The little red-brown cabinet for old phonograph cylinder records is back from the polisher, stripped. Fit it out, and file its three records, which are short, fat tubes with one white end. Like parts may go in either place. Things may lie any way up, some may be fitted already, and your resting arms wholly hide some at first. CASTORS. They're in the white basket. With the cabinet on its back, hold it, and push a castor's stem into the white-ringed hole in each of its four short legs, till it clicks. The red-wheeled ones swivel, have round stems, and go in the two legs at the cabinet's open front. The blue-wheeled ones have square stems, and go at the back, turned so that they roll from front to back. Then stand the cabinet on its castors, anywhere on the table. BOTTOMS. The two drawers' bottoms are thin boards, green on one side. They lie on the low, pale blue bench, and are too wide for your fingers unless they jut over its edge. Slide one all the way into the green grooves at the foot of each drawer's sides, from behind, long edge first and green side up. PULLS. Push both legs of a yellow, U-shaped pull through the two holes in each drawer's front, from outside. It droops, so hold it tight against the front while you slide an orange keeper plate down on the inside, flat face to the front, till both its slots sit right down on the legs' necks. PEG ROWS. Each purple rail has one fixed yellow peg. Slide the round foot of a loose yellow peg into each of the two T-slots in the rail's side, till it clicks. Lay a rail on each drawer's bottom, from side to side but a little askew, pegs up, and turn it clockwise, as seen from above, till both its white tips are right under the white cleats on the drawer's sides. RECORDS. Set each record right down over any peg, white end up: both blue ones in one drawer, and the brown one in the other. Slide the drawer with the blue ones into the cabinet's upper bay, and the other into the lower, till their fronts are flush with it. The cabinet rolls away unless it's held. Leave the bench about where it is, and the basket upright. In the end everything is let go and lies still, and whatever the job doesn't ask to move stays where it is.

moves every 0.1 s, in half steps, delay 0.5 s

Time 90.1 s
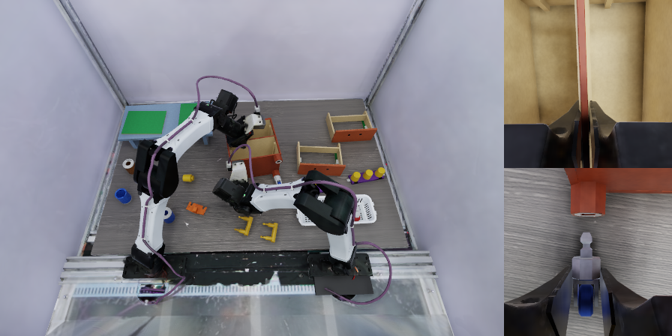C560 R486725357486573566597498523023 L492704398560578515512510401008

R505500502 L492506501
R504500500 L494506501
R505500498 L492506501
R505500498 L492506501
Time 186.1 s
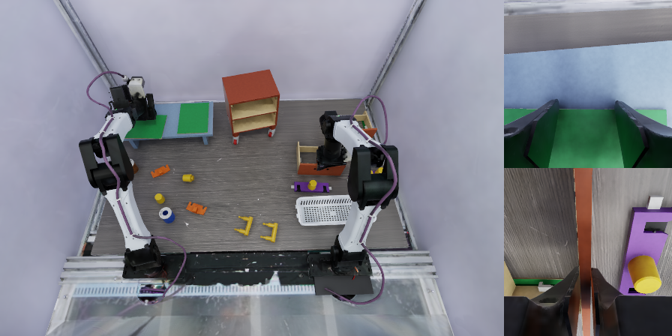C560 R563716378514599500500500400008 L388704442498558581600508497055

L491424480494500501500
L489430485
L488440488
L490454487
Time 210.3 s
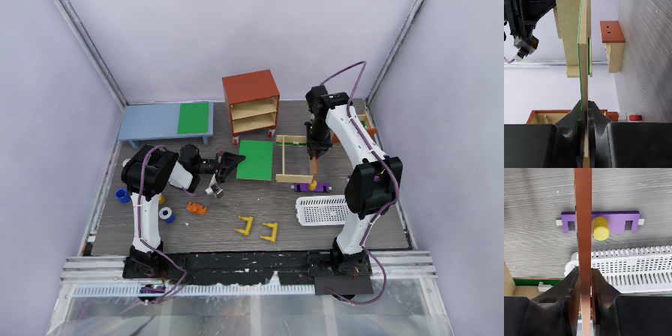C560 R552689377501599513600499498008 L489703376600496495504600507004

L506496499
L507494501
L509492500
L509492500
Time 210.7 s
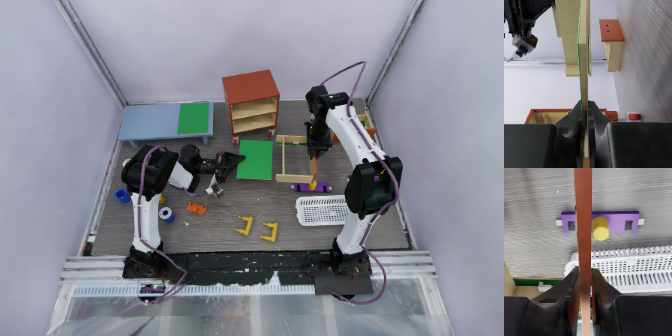C560 R552689377501599513600499498008 L489703376600497495504600507004

L509490500
L508490503
L508490503
L508488503
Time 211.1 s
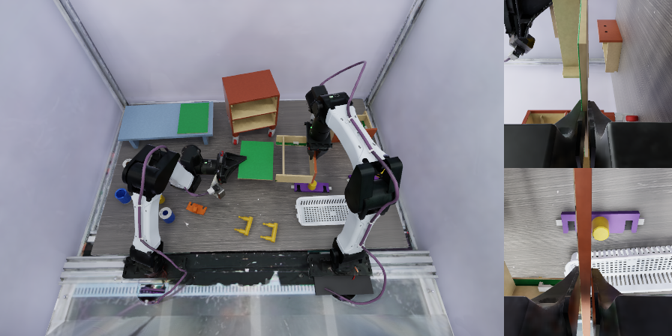C560 R552689377501599513600499498008 L490703376600497496503600505004

L511488504
L511488504
L512488503505502498497
L510486502505502498497
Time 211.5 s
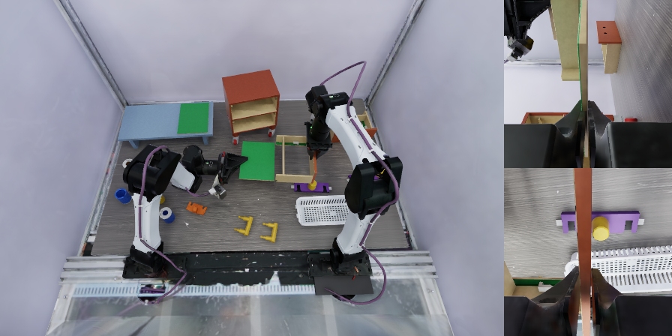C560 R552689377501599513600499498008 L491704376600497496503600505004

L508486503505502498497
L508488503
L507488501505502498497
L507488501505502498497
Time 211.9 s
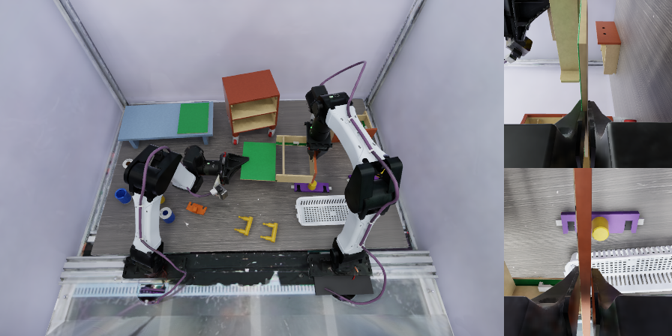C560 R552689377501599513600499498008 L492704376600497496503600504004

L507488501
L504490500
L504492498
L499498498
L494500501
L494500501
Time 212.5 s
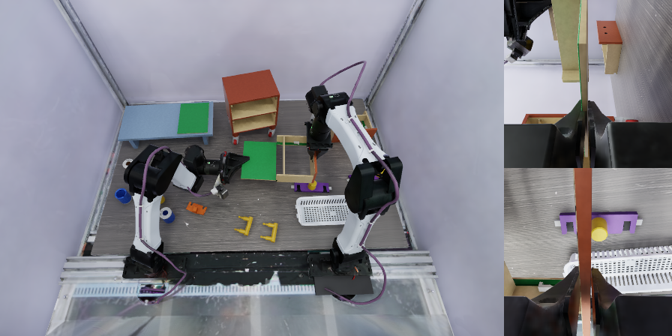C560 R552689377502599514600498498008 L492703376600497496503600505004

L494500501
hold
hold
L499502498
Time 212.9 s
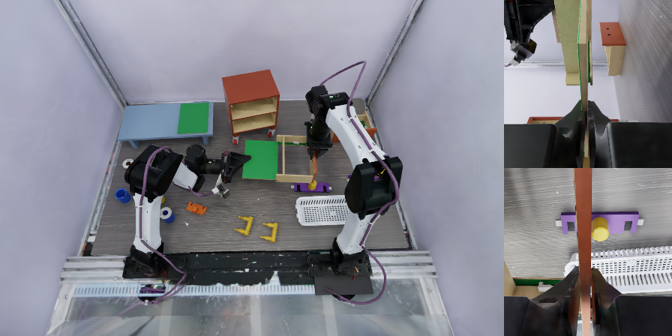C560 R552689377501599514600499498008 L494702376600496495504600506004

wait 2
L500504500
L504504498
L506504499
L511504500
L513504501
L516504502
L520504500
L520504500
L516502502
L513502501
L512502501
L512502501
L512502501
L510502502
L508500503
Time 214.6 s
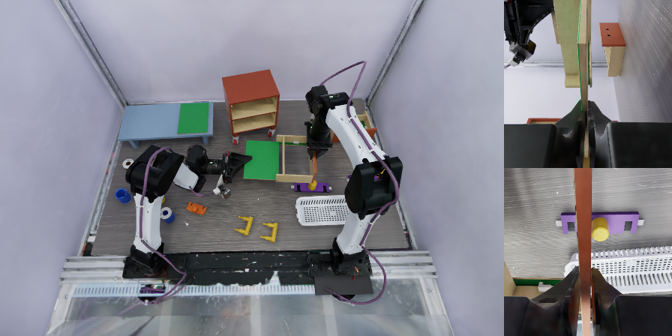C560 R552689377501599514600499498008 L495702376600496496504600506004

L505500502
hold
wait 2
L515500504
L529502506498496501497
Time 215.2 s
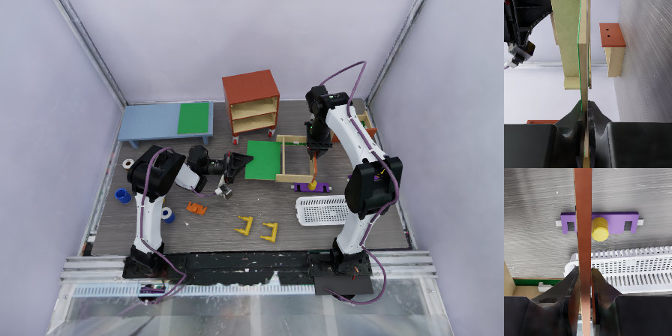C560 R552689377501599514600499499008 L496703376600496496504600506004

L544502504
L548504505498494501497
L546506505498494501497
L546506504
L544506504
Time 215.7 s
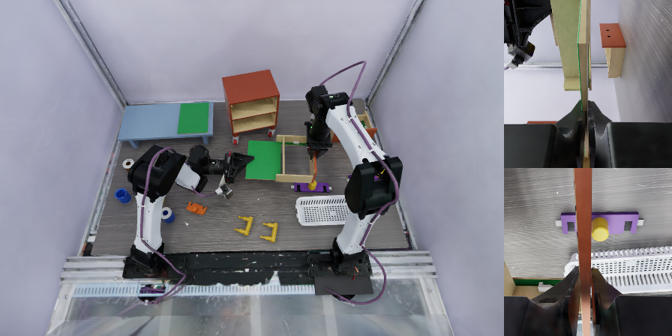C560 R552689377501599514600499499008 L497703376600496495504600507004

L544506504
L546506504
L545506502
L543506503499496503497
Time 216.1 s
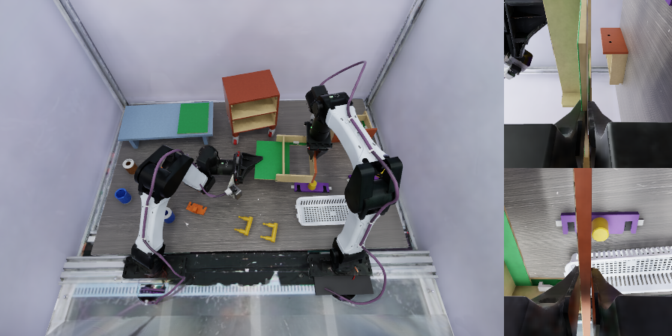C560 R552689377501599514600499498008 L505703375600496496504600507004

L537506503
L530506504
L517506503
L514506502
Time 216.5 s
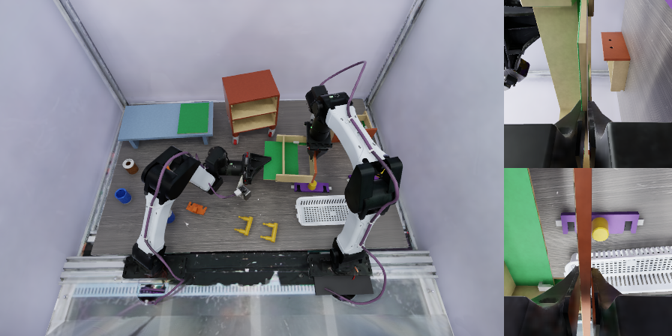C560 R552689377501599514600499498008 L513703375600496496504600507004

L514506502498498501497
L518506501
L520504500
L518504501500500500497
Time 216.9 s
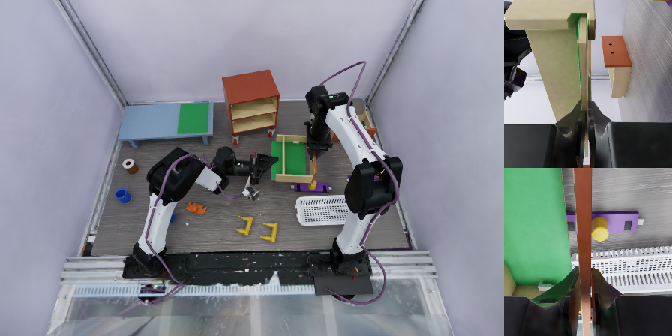C560 R552689377501599513600499499008 L519703374600496496504600508004

L513504501
L511504500
L508502499
R497500497 L507502497
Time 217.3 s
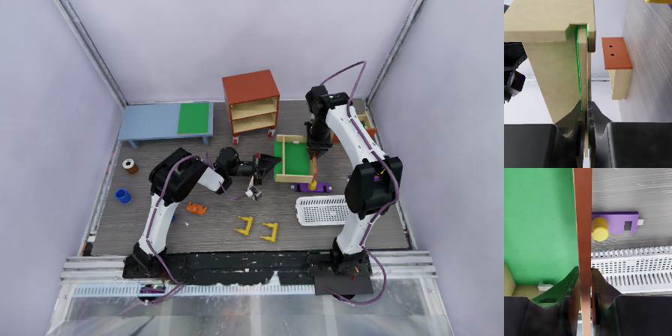C560 R552689377501599513600499498008 L521703374600496496504600508004

R497500497 L507502497
R497500497 L507502497
R497500497 L505502498
R497500497 L505502498
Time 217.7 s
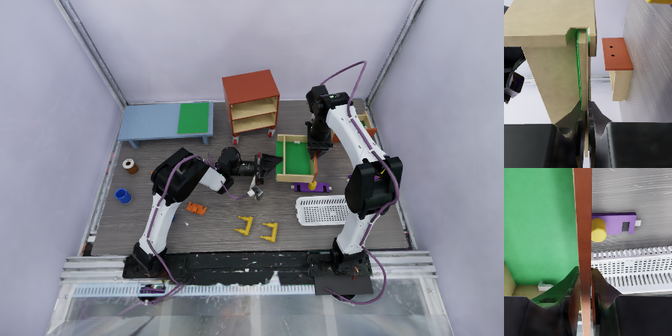C560 R552689377502599514600498498008 L523703375600496496504600508004

R495500498 L505502496
R495500498 L505502496
R495500498 L505502496
R495500498 L503502497
R493500499
R493500499
R493500499 L504504500501500497497
R493500499 L506506504503502497497
R493500499 L507508506
R490500498 L502508505500500500497
R488500497 L503504501
R488500497 L504502498
R488500497 L504502498
R489500496 L504502498
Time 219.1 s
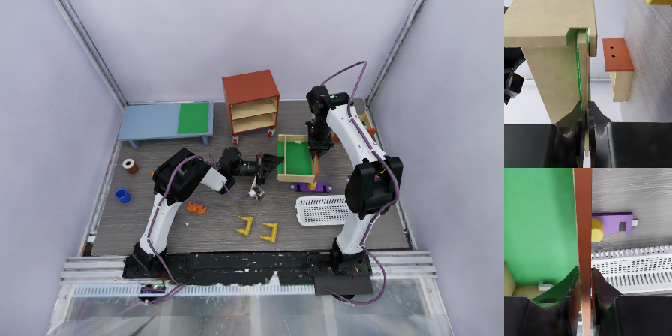C560 R553689377504599514600496498008 L524703375600495496505599509004

R489500496 L504502498
R489500496 L504502498
R489500496 L504502498
R488500497 L504502498
R488500497 L504502498
R488500497 L504502498
R489500496 L504502498
R488500497 L504502498
R488500497 L504502498
R489500496 L504502498
R489500496 L504502498
R488500497 L504502498498500501540
R488500497 L504502498498500501540
R488500499 L502498499499500498540
R489500500 L502468499507500492524
R487500501 L502464499507500492520
R487500501500496504493 L502458499508500490512
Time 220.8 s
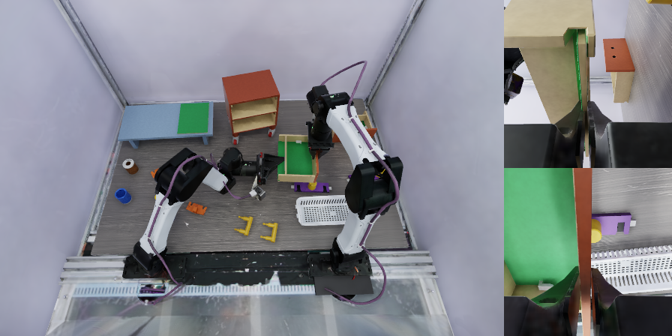C560 R554689377504599514600496498008 L524704375600495496505599509006

R487500501500494504493 L503448501512500488500
R487500501500494504493 L503448501512500488500
R487500501500494504493 L503448501512500488500
R487500501500494504493 L490446502514500487500
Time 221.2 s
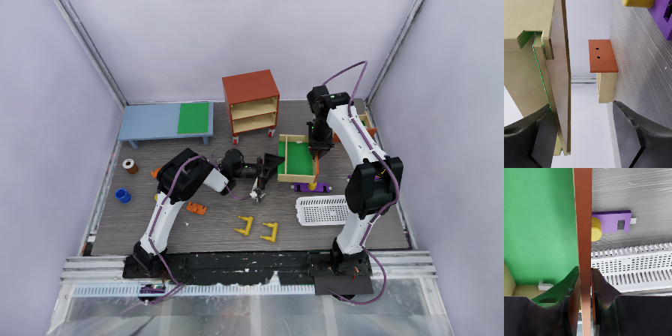C560 R554689377505599513600496496008 L524710375600500496500600504056

R487500501500494504493 L476446506516500486500
R487500501500494504493 L465444505516502486500
R487500501500494504493 L454444505518502485500
R487500501500494504493 L433444508516500486500
R492500501 L415444512513498485500
L405446512504490485500
R511500506 L395446515495480485500
R528500498500504489493 L399462509481474487500
R539502498498506486493 L406484501465468490500
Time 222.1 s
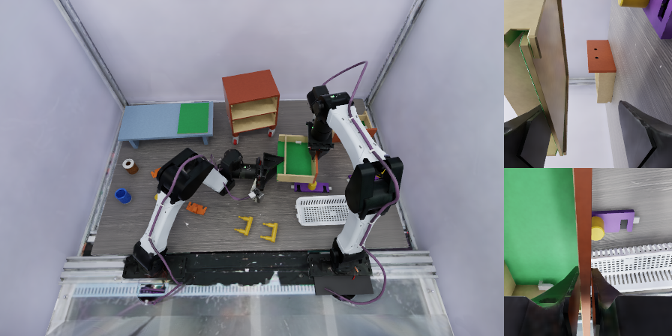C560 R553689377502599513600498496008 L523710375600499495501600505062

R538472496502508484493 L421496496455468494500
R536442497504510485493 L428500497452468495500
R534420498507510486493 L437490502456468496500
R524404500510516489493 L438486504458468495496
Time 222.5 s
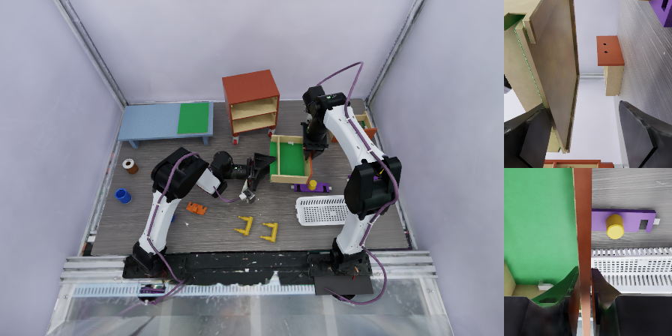C560 R547689376495599512600505500008 L514707374600495497506600507063

R518408492508522490493 L434494506456466496500
R514420487504524489493 L436502505457468497500
R490438492507530492493 L437506498457468497500
R467452500511534495493 L439504490456466496500
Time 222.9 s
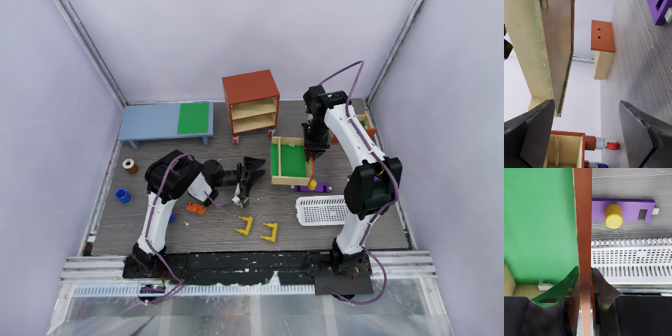C560 R548685374495599510600505501008 L507707371599494508507599492063

R454462505514538498493 L439508486456468496500
R446472507513544499493 L437508487458466495500
R444482508513550499493 L432510491458464495500
R449490508511554500493 L430514492460464494500
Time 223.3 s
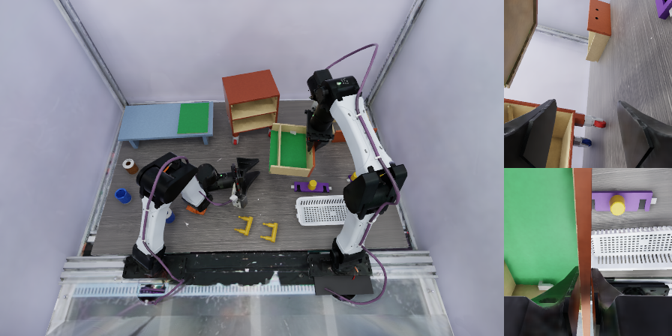C560 R546670373494599516600507496008 L502706370598495521510597479060

R444494508511556500493 L429516488459462492495
R442492509513558501493 L428520486458462490495
R445492514516558502493 L428518486460462490500
R444498517517558503493 L426514487463462486500
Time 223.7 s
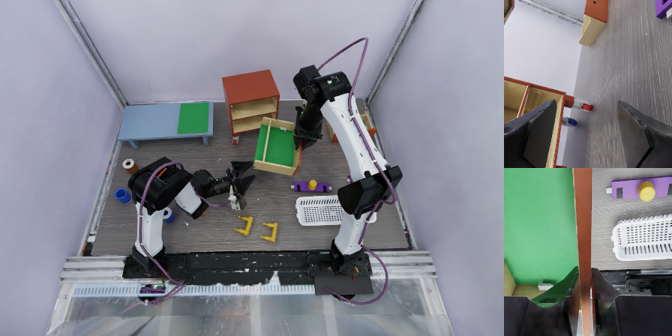C560 R535665370490598518598512486008 L497705367594497533515593466060

R441506520518558505493 L424510488465460485500
R444512527520556504493 L425512485467460484500
R449534532518546501493 L424514486466460483500
R455552536516538497493 L420514488465458481500
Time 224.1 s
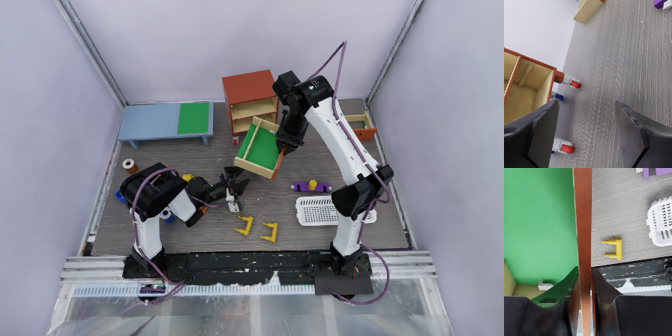C560 R522665365489598517594516469008 L492706364589501545521587456055

R462560541517530494493 L419516491468460482500
R475570546516524491493 L418522484466460483494
R485578549515518489493 L420528479463460482494
R494582551514514487493 L423532476464462483500
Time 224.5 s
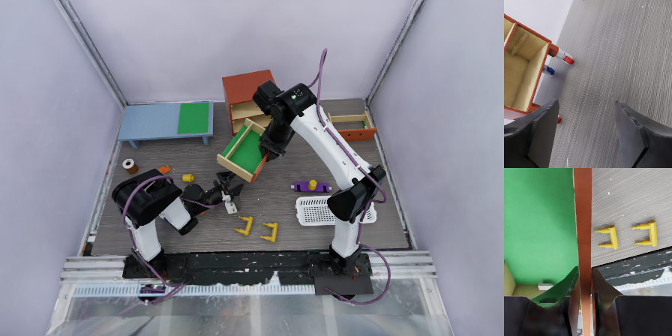C560 R510666359488598518586519453008 L486707361582504557531580449055

R503588549513512485493 L428526476464464483500
R506588548512510483493 L429524475463464486500
R509586544512510483493 L431522474463466486500
R511588543511508482493 L433518473464468488500
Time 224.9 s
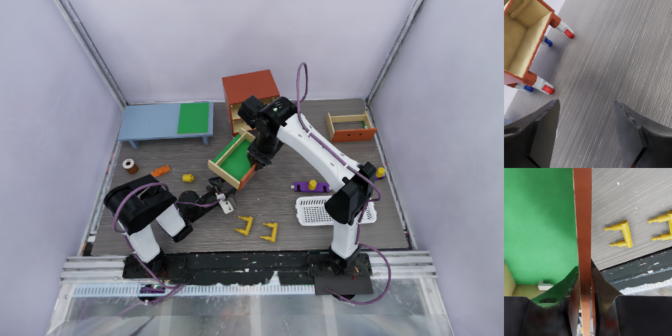C560 R503676357490598515582516445008 L479708359573507568544571445051

R516598539508508479493 L437510478466468489500
R519600533506506475493 L443504480471472489500
R522594529505504476493 L437508478469468485500
R525582526505504478493 L428522476462462484500
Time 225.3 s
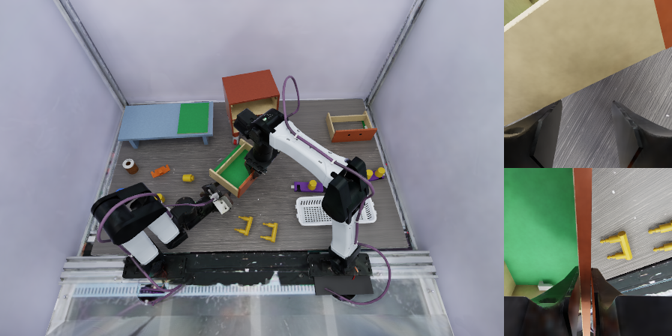C560 R501689357495599511582511443008 L474708355565512575555561443049

R519558533513504485493 L415558468446458492500
R516542536517504488493 L409574464438454495500
R517534538519502489493 L406588461437456498500
R518532536517502488493 L408600461440458503500
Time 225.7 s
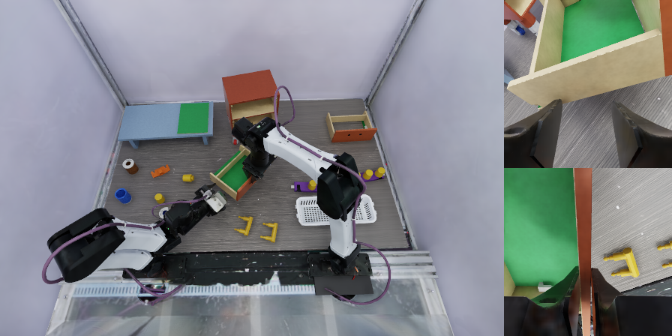C560 R500702358498600507581506441008 L469705352558516580564551443049

R522528534517502488493 L412604461445464505500
R521522532516504486493 L426592468454470505500
R523522531516504486493 L435568472457468502500
R525520530516504486493 L438546480460464498500
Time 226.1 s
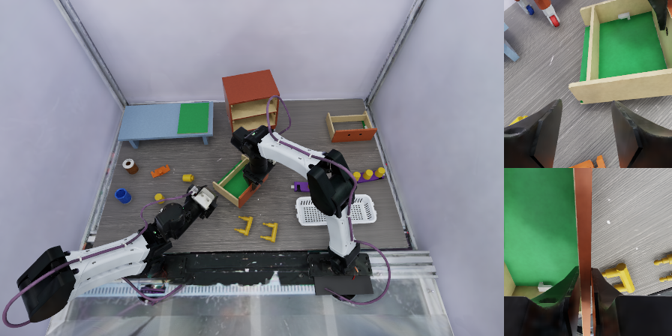C560 R501710358502600504581500442008 L461701348549520585577536447049

R527520530516502486493 L442528484461462496500
R527518530516502486493 L452520491471466494500
R525514530516502486493 L453524493473470494500
R527514530515504484493 L455526492476472495500
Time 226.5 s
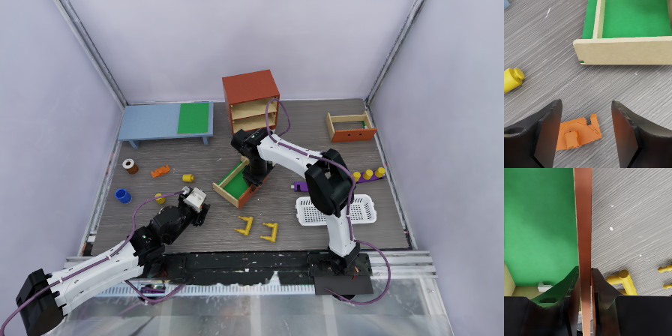C560 R500713358502600504581501442008 L454709343541536584582525449049

R527516530513504485493 L455518494476472495500
R527516530513504485493 L462510493477472493500
R528516527513504485493 L464510492477474493500
R528516527513504485493 L469518494480478494500
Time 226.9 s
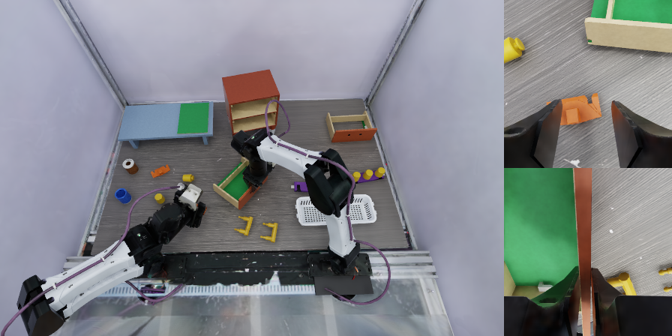C560 R500714358502600504581501442008 L450710341534547581587517454049

R528516527513504485493 L473524494483482497500
R528516527513502485493 L478526495488486497500
R528516527513502485493 L481522497490488498500
R528516527513502485493 L482518499492488497500
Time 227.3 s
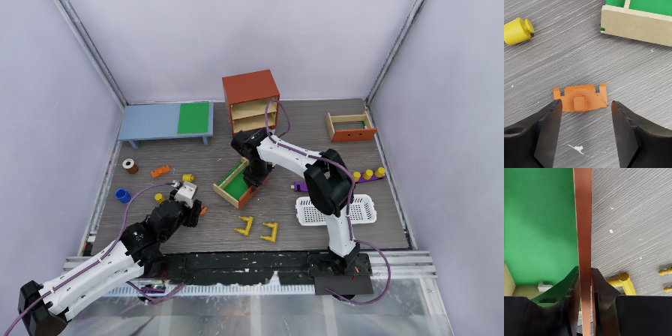C560 R500714358502600504581501442008 L446709341528552581591513460049

R525514526513504485493 L483518501492488497500
R523510522510502489493 L485516500492490497500
R516506517507502490493 L490514498495494498500
R511500510504502494493 L496514495
